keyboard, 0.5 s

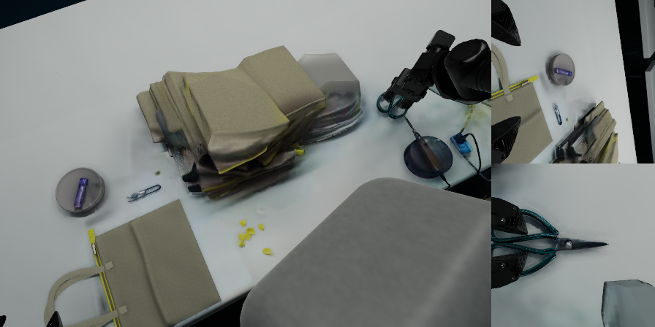R 471 833 505, 16 97 20, 83 -2 -56, 25. L -405 636 -69, -7 57 82, 100 1 8, 92. Camera 860, 0 94 34, 100 0 0

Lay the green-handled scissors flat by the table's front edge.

R> r45 x17
